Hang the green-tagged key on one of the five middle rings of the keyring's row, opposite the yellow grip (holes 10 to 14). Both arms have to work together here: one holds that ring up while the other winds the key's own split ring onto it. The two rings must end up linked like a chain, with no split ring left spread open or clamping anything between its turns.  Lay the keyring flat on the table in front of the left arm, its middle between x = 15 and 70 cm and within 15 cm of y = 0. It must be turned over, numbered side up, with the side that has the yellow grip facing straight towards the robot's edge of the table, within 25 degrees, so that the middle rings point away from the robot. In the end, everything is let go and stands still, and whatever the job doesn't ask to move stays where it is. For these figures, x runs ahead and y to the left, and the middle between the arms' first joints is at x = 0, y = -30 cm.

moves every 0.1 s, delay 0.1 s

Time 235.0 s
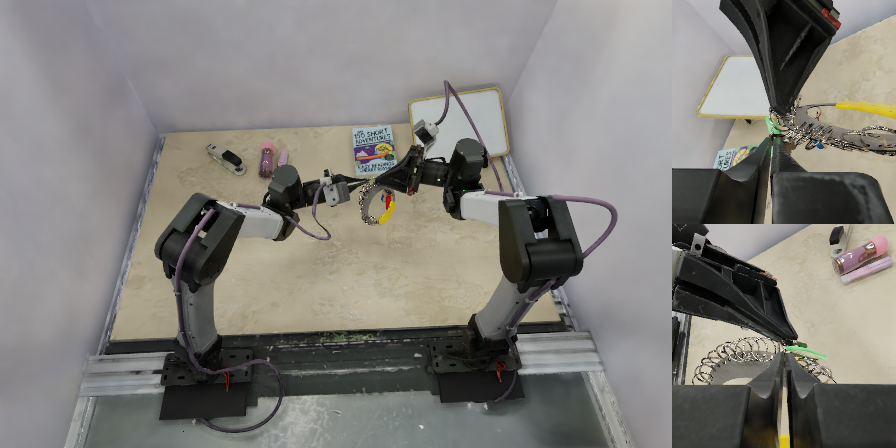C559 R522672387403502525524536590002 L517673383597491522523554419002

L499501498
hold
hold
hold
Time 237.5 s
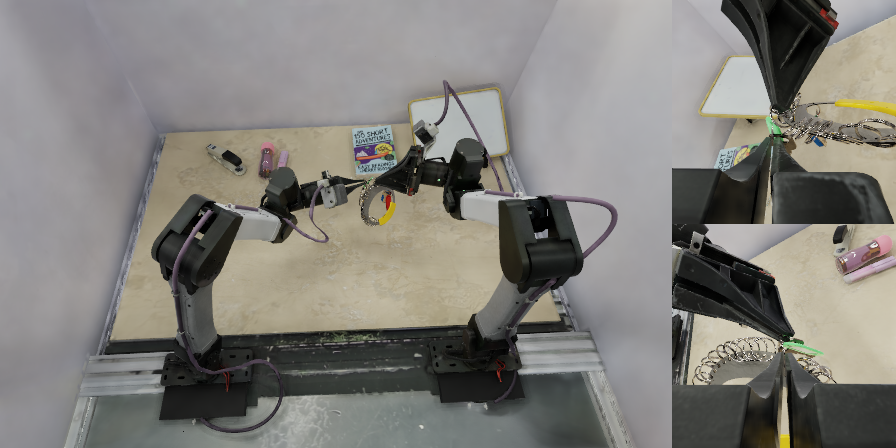C559 R522672386403502524523536590002 L515673382597491522524554419002

hold
L501501500
L501501501
L501502502
L501502503
L501502502
L502502502
L503502502
L503502502
L504502503
L504502503
L504502503
L504502502
L504501502
L504501502
L504501501
L504501500
L503501500
L502501499
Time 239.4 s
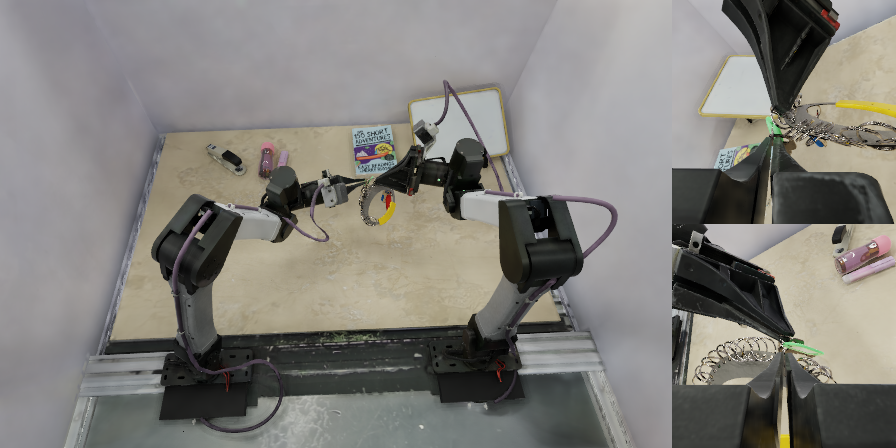C559 R522672386403502524523536590002 L516672383597491523524554419002

L502501499
L501501499
L501501498
L501501498
L501502498
L501502498
L501502498
L500501498
L500502498
L500501498
L500501498
L500502499
L500502499
L500501499
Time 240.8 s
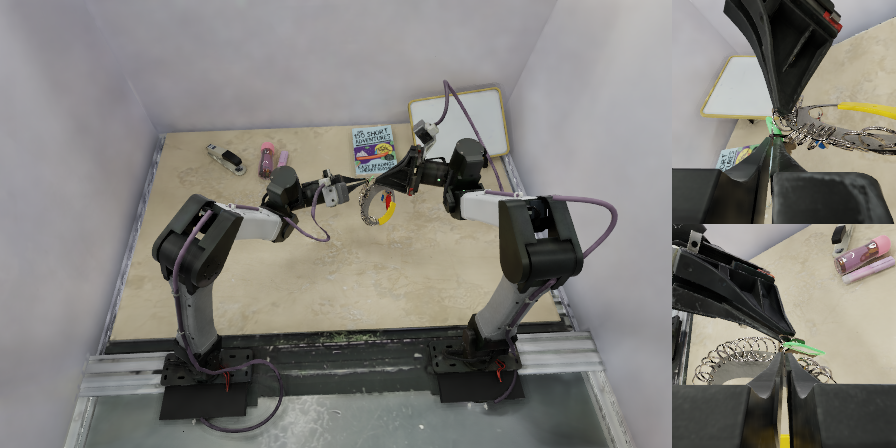C559 R522672386403502524523536590002 L516672383597490523524554420002

L500501498
L500502498
L500501498
L500501499
L500502499
hold
hold
hold
hold
hold
L500501499
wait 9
L500501501
hold
L501501502
L501501502
L501501502
L502501502
L502501502
L503501502
L503499502
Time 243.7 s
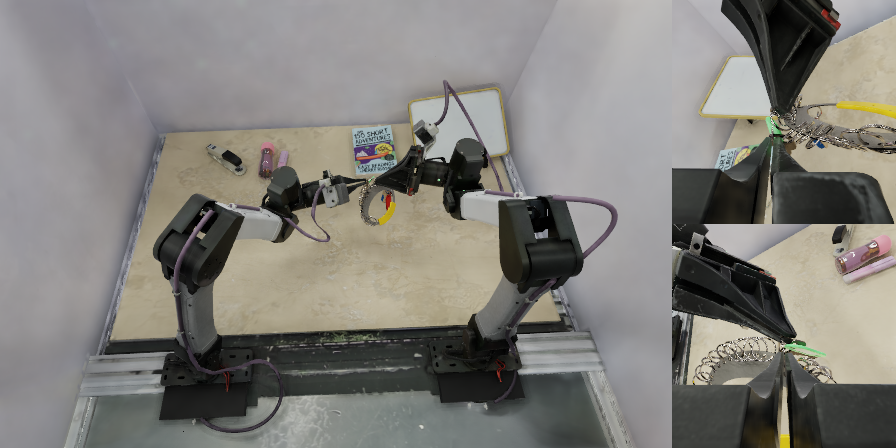C559 R522672386403502524523536590002 L516673383597491522524554419002

L503499502
L502498502
L502498502
L502498501
L502498501
L500497501
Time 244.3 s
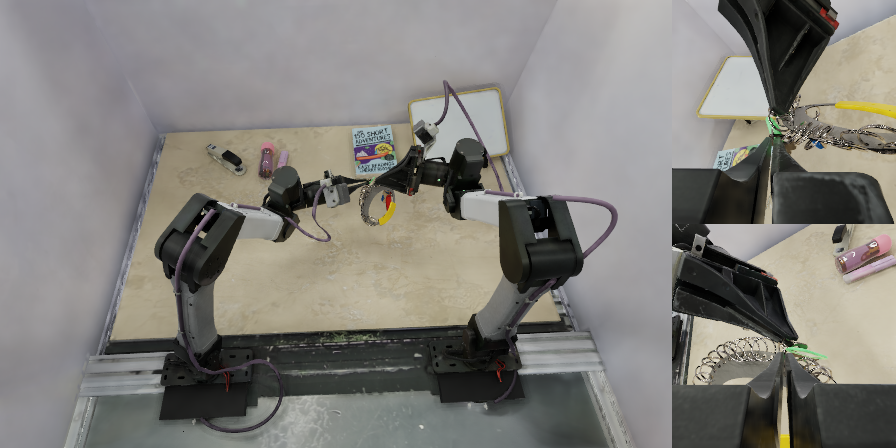C559 R522672386403502524523536590002 L517673383597491522523554419002

L500497501
L500497501
L500497501
L500497501
L500497500
L500497500
L500497501
L500497500
L500497500
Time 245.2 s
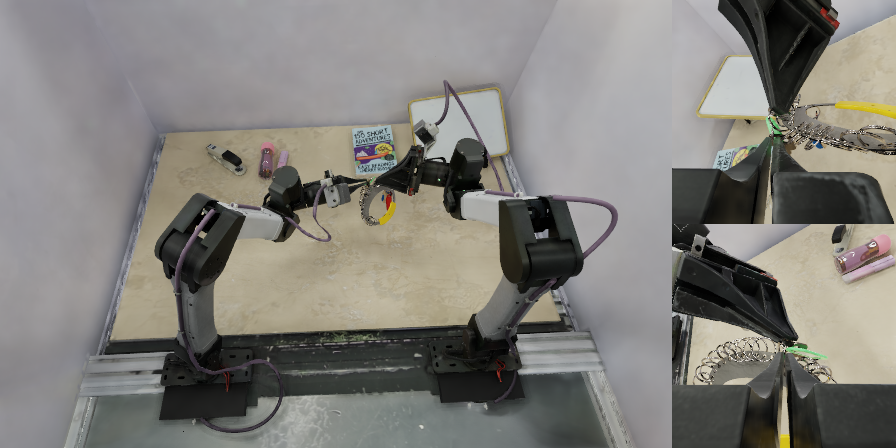C559 R522672386403502524523536590002 L517673383597491522523554419002

L500497500
L499497500
L499497500
L499497500
L499497500
L499497500
L500498500
L499498500
L499498500
L499498500
L500498500
L500498500
L500498500
L500498500
L500498500
hold
L500498500
L500498500
L499498500
L498499500
L497499501
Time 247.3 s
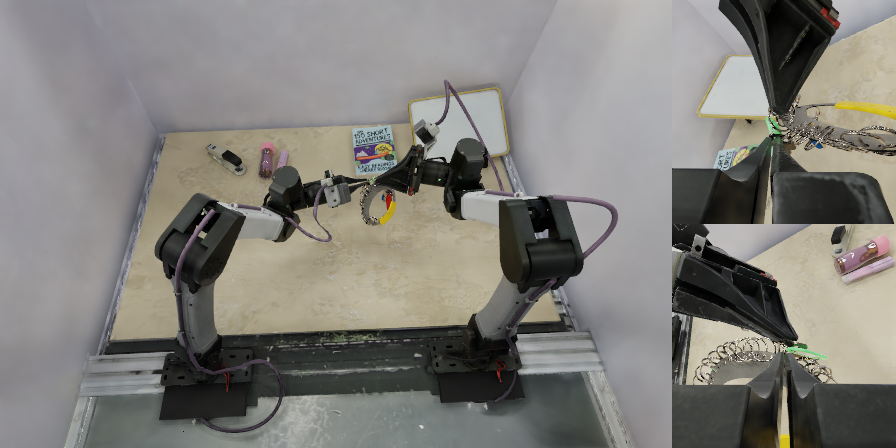C559 R522672387403501524523536590002 L517673383597491523524554419002

L497499501
L496499501
L496499501
L495500502
L494500502
L494500502
L494500502
L494501502
L493501502
L494501501
L495501501
L497501500
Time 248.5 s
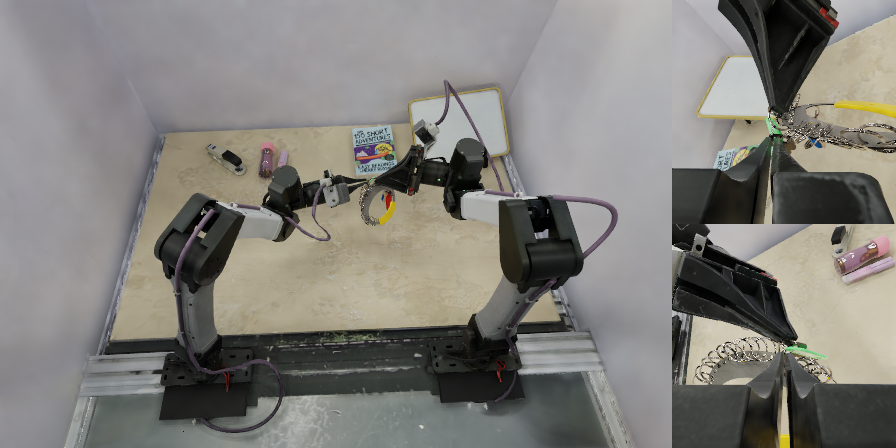C559 R522672387403501524523536590002 L517673383597491521523554419002

L498501500
L499502500
L499503500
L499503500
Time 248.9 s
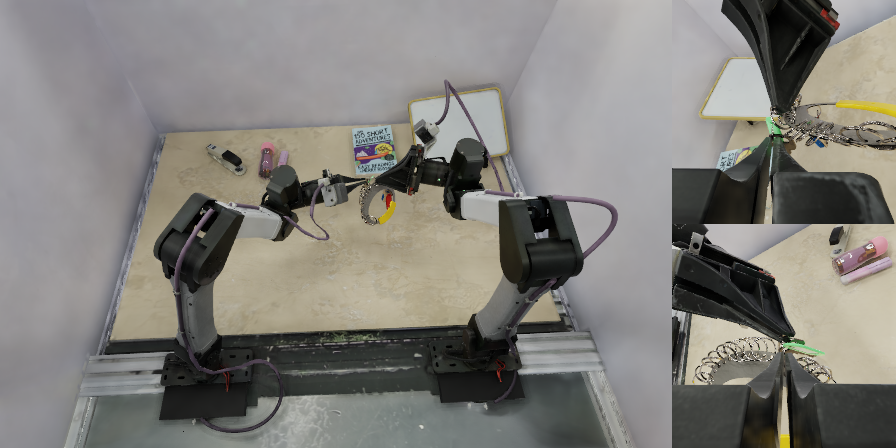C559 R522672387403502525524536590002 L516672383597490521523555420002

L499503500
L499503501
L499502501
L500502501
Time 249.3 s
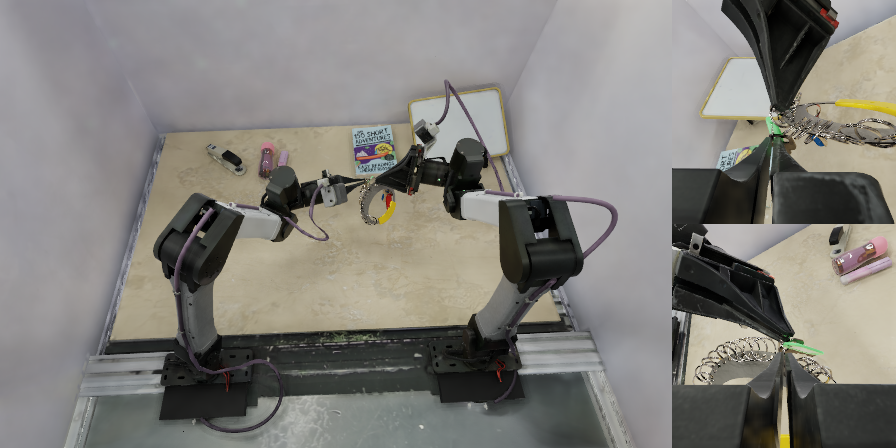C559 R522672387403502525524536590002 L516673383597490521523554419002

L500502501
L500502501
L499502501
L500502501
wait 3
L500502501
L500502501
L499503502
L500503502
L500503502500501503499
L501502501500502505499
L501501501500503507499
L501496502502504508499
L501491503504505508499
